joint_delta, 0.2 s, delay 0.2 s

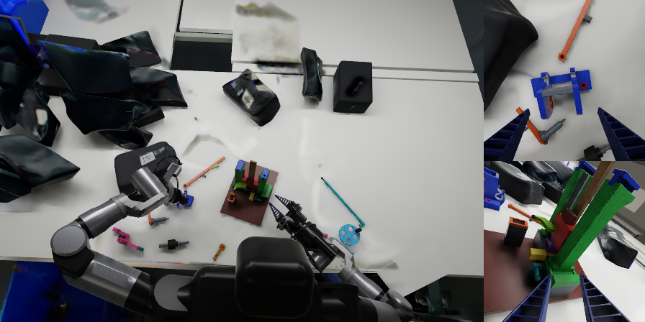R joints 0 -51 38 -113 -29 -8 -118, 372 -90 107, 70 70 -15, 67 -56 50, 38. L joints -70 92 -75 -116 -98 -58 -116, 374 314 133, 26 -6 -96, -37 -93 -4, 92. Camera 55 48 1298, 38 0 -93, 4 -100 2

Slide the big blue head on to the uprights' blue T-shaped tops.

R500500500500500500500501 L556509540512504508447501
